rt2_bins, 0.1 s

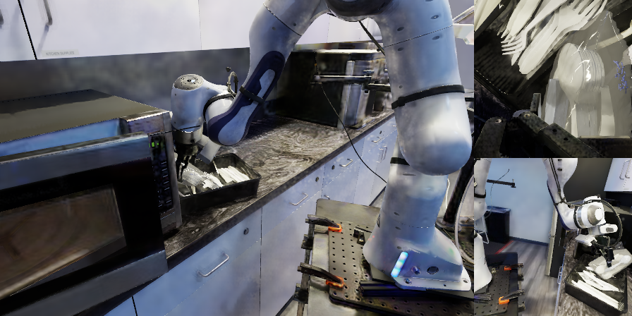R 625 -107 87, 26 -32 -91, 8 95 -31, 87. Camera 232 618 497, 26 -87 -41, -96 -28 -1

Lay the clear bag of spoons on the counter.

0 128 128 128 128 128 128 13
